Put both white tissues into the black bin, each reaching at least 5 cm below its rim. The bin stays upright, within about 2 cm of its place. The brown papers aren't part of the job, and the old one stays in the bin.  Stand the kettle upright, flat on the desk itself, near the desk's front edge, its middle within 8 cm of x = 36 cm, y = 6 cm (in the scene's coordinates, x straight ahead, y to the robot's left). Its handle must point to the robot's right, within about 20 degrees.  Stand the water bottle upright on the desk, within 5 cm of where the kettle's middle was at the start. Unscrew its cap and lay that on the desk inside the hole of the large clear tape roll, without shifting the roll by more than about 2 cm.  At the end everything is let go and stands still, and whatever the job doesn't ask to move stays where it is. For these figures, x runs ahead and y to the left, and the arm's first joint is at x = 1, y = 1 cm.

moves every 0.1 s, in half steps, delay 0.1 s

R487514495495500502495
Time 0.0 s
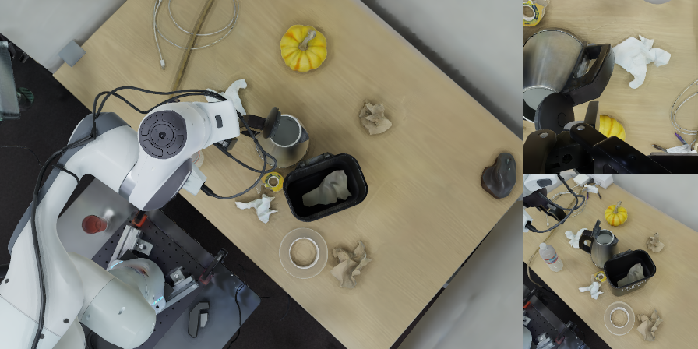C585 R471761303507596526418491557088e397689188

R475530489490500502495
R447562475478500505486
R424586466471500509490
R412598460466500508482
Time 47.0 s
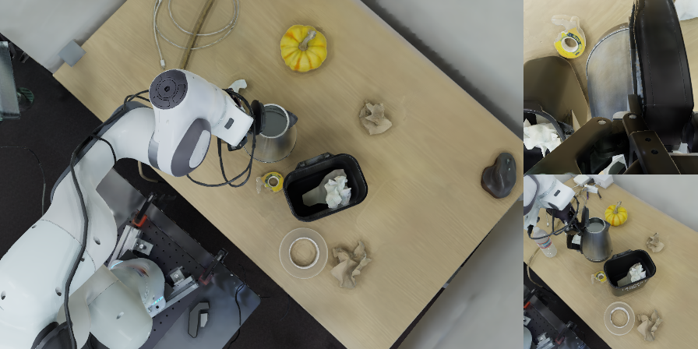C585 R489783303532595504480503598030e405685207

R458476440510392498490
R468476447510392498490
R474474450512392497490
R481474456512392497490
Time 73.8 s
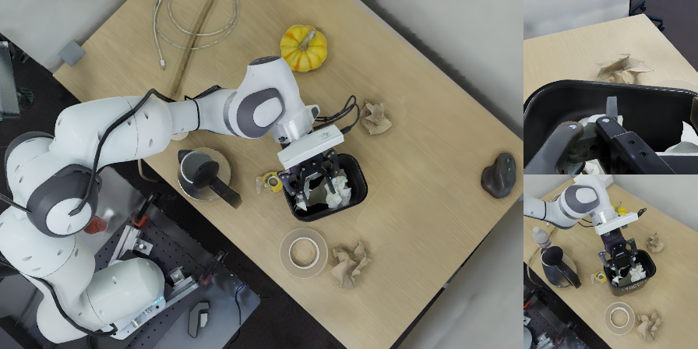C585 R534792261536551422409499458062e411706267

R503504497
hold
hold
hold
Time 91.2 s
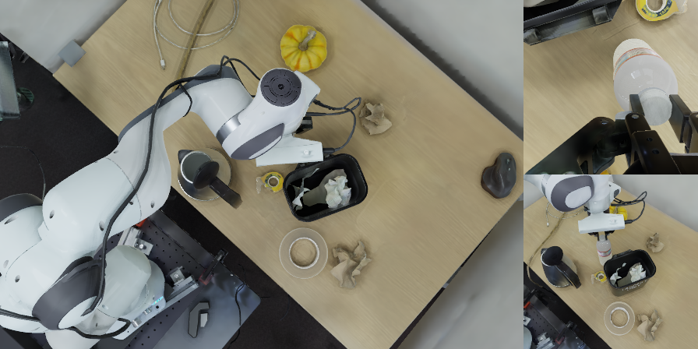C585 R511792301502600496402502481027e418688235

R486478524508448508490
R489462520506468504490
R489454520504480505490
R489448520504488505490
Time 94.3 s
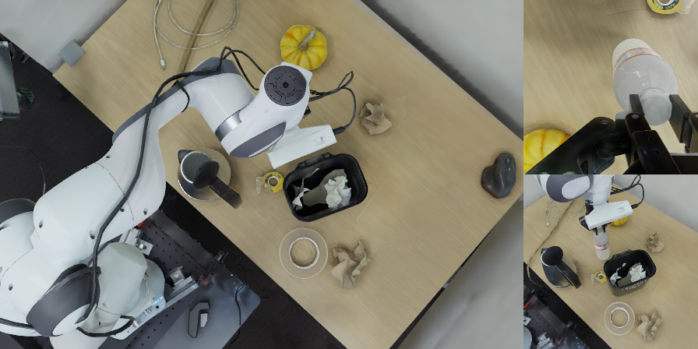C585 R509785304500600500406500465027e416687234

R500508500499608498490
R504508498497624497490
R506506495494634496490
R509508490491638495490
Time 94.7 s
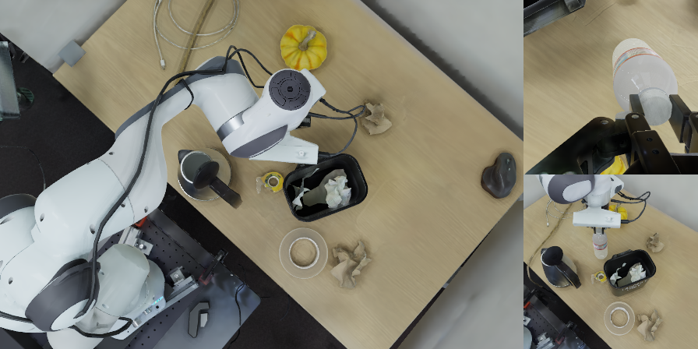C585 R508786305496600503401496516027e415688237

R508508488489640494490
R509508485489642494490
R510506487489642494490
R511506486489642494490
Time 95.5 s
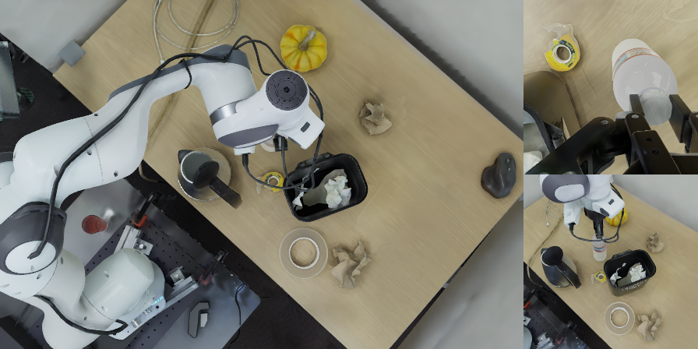C585 R508790305497600502496497600027e402698255

R514500492495556494490
R510508493496538495490
R510516493496522495490
R508522492497514497490
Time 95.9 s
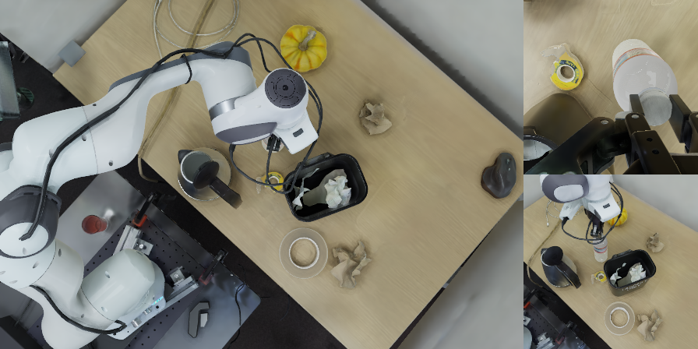C585 R508792305498600501523499597027e400702260

R509524491497510497490
R506532489497510497490
R504532489497510497490
R503532488497508497490
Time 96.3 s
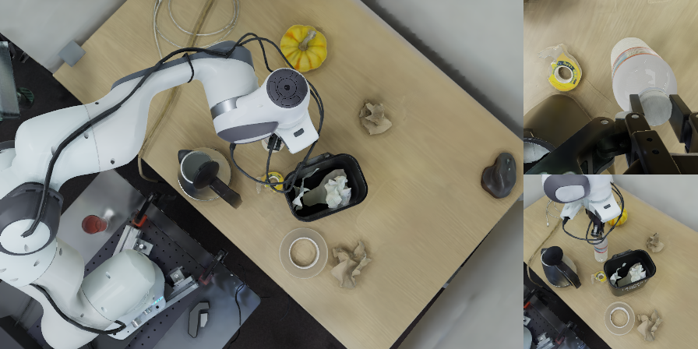C585 R509793306498600502524499597027e400703261

R501532487497498497490
R501532487496488495490
R501532487496462495490
R501532487496440495490
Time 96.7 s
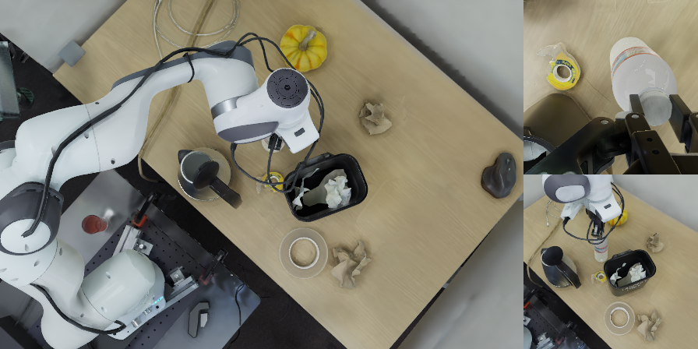C585 R509793306499600502521498598027e401702261

R500532485497422497490e526466460
R496532486497412497490e535454445
R491532489498408501490
R484534488500406504490
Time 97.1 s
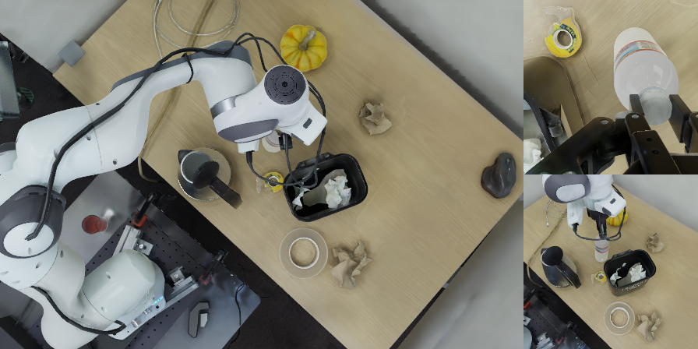C585 R512792306502600500477501597027e403700258

R483534486500412504490
R482534484500420504490
R481534482499440503490
R481534482497456503490
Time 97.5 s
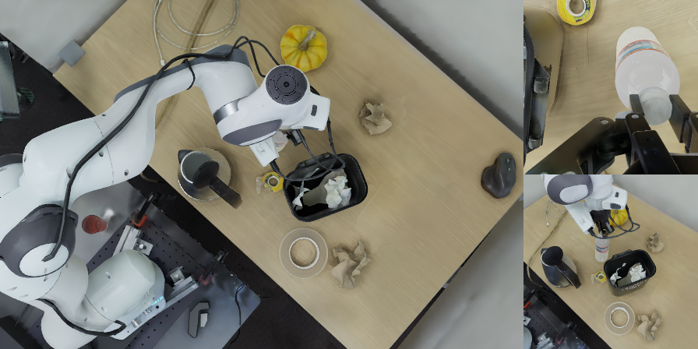C585 R512792306501600501443500582027e407696253

R481534482497472503490
R481534482496484502490
R483534481496490502490
R485534481496494502490e513486475
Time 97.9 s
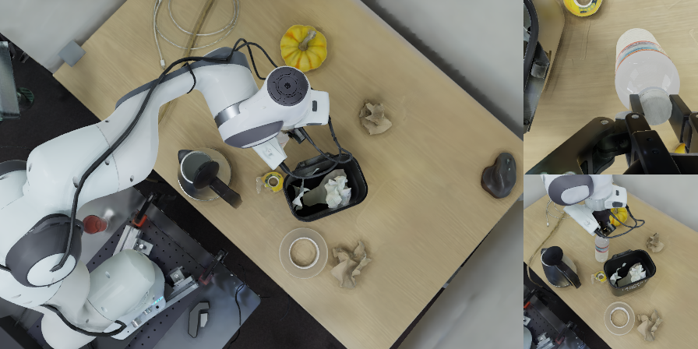C585 R511792307500600501432499574027e409694250

R487532480
R487532480
R485532481
R485534481
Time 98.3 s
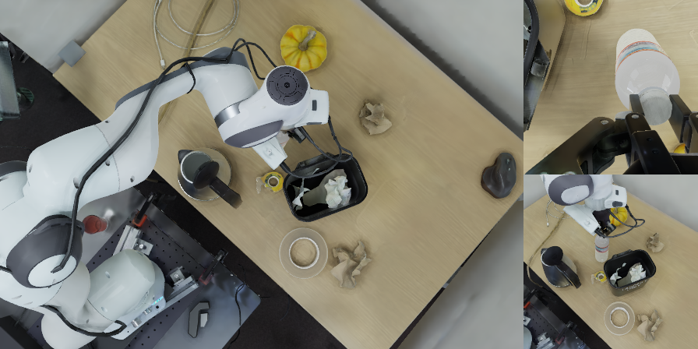C585 R511792307500600501432499573027e409694250

R487534480
R487532480
R487532480
R487532480
R487532480
R500500500500500500490
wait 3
R502500495
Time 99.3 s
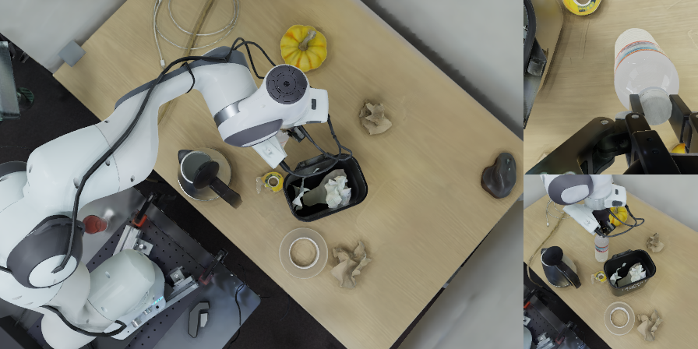C585 R511792307500600501431500573027e409694250

Re500500500
Re497502503
hold
hold
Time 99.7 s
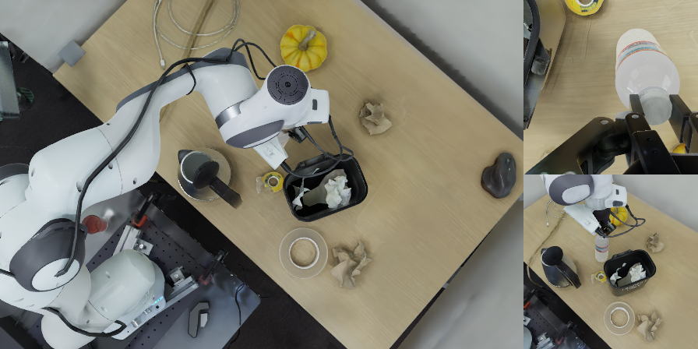C585 R511792307500600501431499573027e410693249

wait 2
R492506497
R490510491
R485512487
R484514483
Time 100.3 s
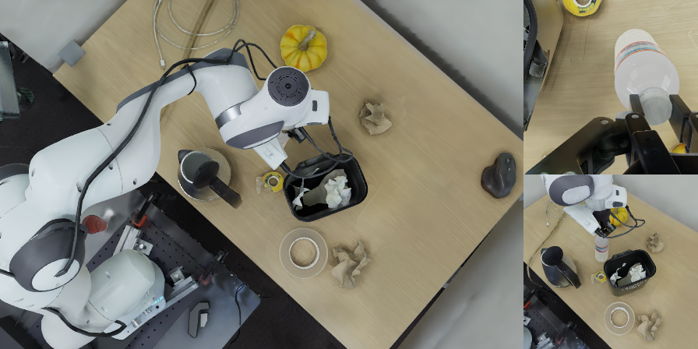C585 R511792307500600502432498573027e410693249

R480518480497500499490
R479522478
R481526476
R480528474495498498490
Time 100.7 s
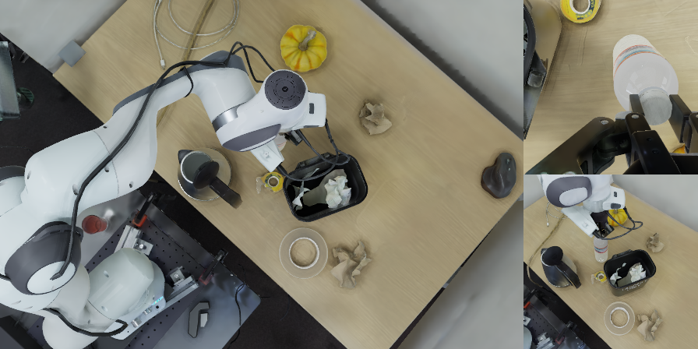C585 R509793305499600502432498573027e409693248

R483528477495498498490
R486526478495498498490
R488526479495486498490
R489526481495474498490
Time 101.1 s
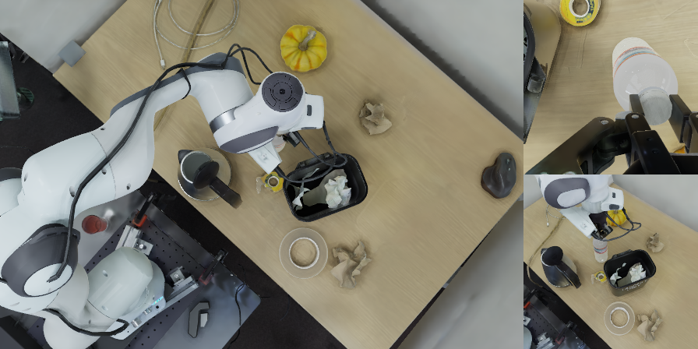C585 R508793305499600502432498573027e408692247

R489526481495446498490
R489526481495422498490
R487526480495402498490
R483528481496394502490
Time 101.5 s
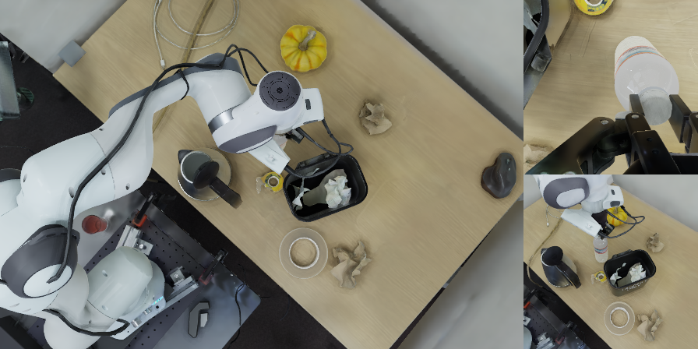C585 R508793305501600501416501555027e408692246

R482528484497390503490
R481528487498388505490
R481528487499386507490
R481530487498386505490
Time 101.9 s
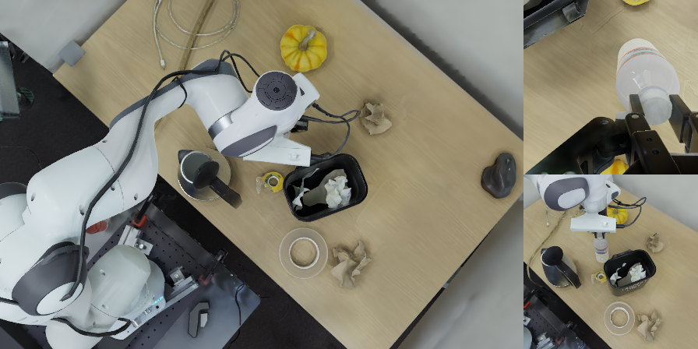C585 R509792304503600500400503505027e412689240

R483526490498388505490
R485520491497388503490
R489516494495400504490
R492510497495412502490
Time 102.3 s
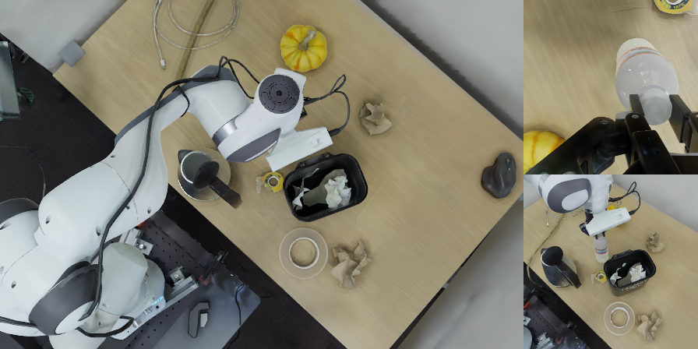C585 R508792304502600502412502452027e416687234

R494502496496438502490
R494496496497458503490
R494480496497474503490
R494466496497484503490
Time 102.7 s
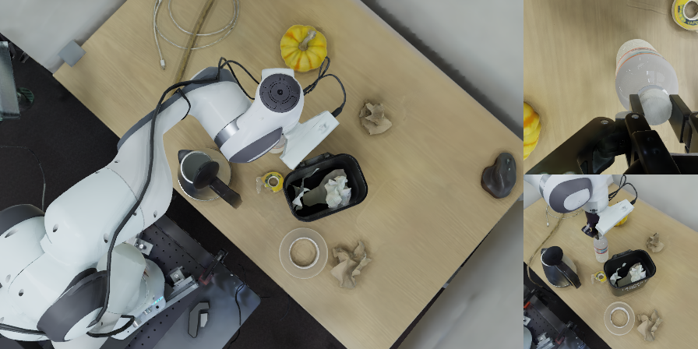C585 R508792304501600502429502430027e419687232

R497454497496488502490
R499446498498492501490
R500454500497492499490
R500464500499492498490
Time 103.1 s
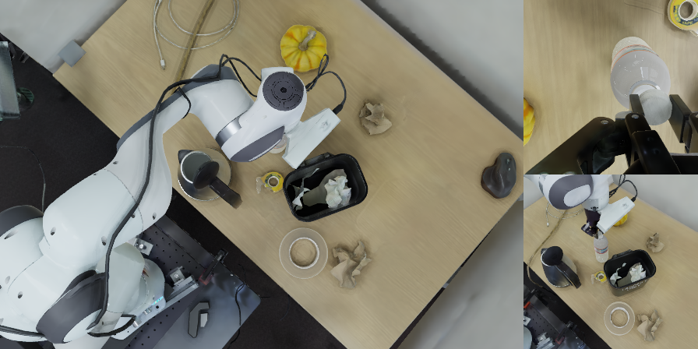C585 R508789304499600501431500428027e419687231

R499472498498494496490
R497476499498494496490
R498476496497494497490
R498476496497494497490
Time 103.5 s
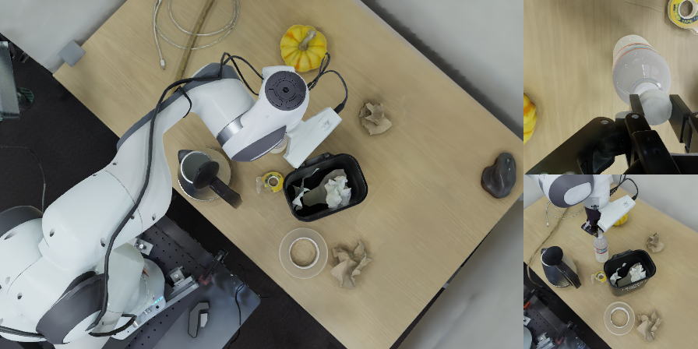C585 R508788304498600502431500427027e418686231

R499478498497494497490
R499484498
R499492498
hold
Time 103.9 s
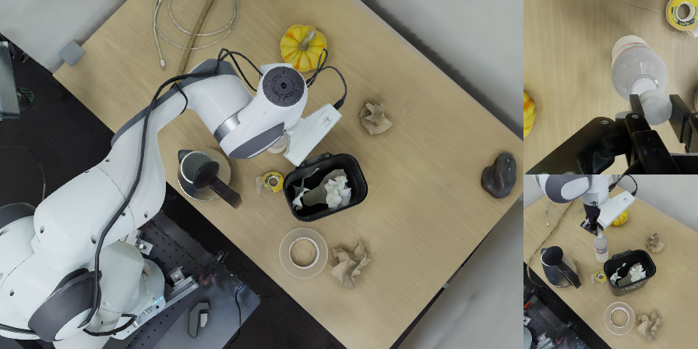C585 R507785304500600500433500425027e416687232

hold
R502504499
R502506499
R500506500
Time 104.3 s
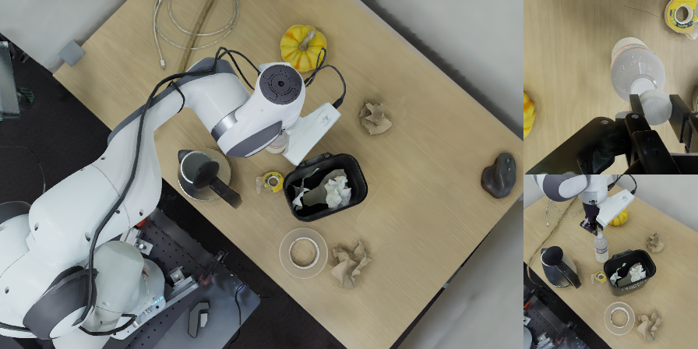C585 R507784304500600499434500425027e415687233

R501506502
R499506503
R499506503e503500501
R501506502
R501506502
R501504502
R499502503
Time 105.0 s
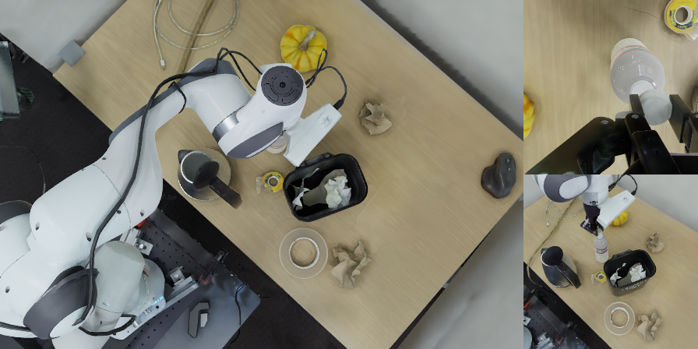C585 R508784303500600499433500425027e415687233

R498502505
hold
hold
hold
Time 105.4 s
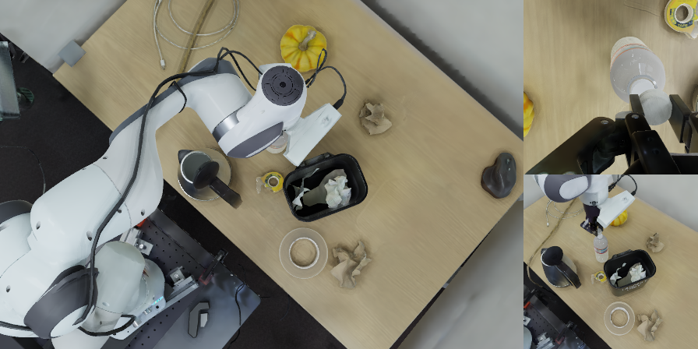C585 R507785304500600500434499425027e415687233

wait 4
R507498486501510497490
R509496470501520497490
R521494425499544498490
R530492381496566495490
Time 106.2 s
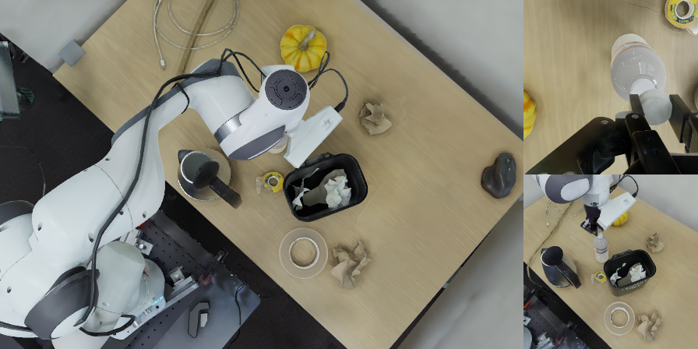C585 R508785303498600502430500428027e415687233

R536490344493584494490
R534486325490592493490
R530484316488592492490
R529484314488590492490
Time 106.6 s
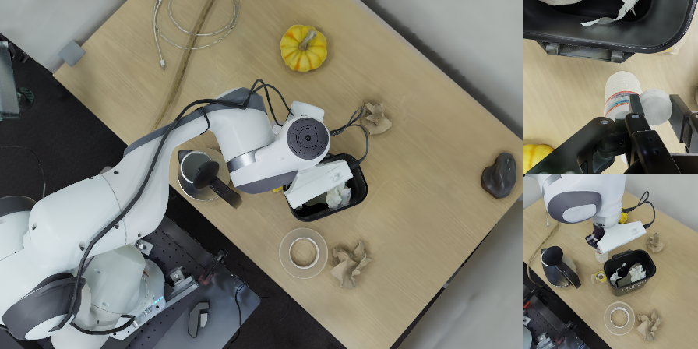C585 R515785283496600505409498459027e411687234

R526486318488584492490
R525488320490580493490
R524490323491576495490
R524492323493574494490e491514535
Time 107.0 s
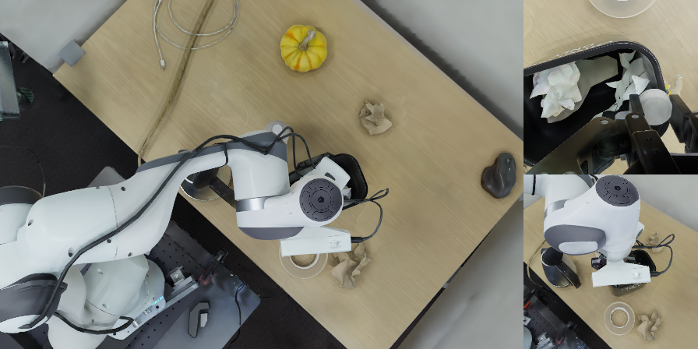C585 R521785257498600503400498498027e408688237

R524514336494568496490e508510527
R522536348493564494490
R516580392493550494490
R511620436493536494490
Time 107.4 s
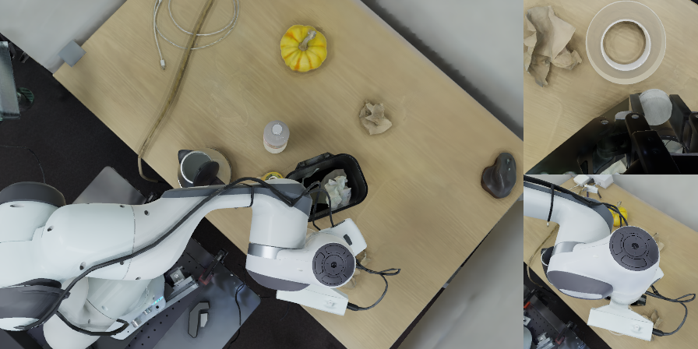C585 R526790230499600502405498532027e413688238

R503648483495522498490
R501662506497514499490
R501646513497508499490
R503628512e608488369
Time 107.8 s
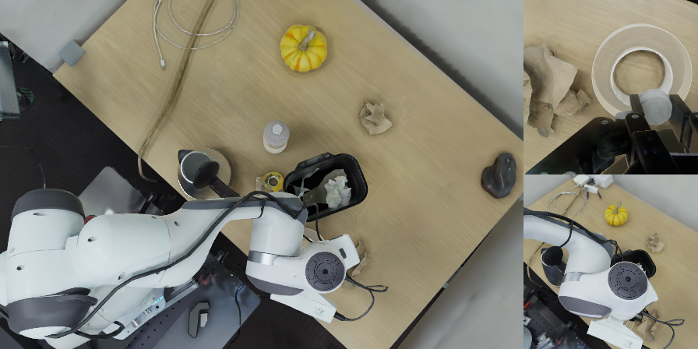C585 R525813228500600498408500540027e423687232

R507592510
R509566511508504499490
R509538509511504500490
R502522510511504500490
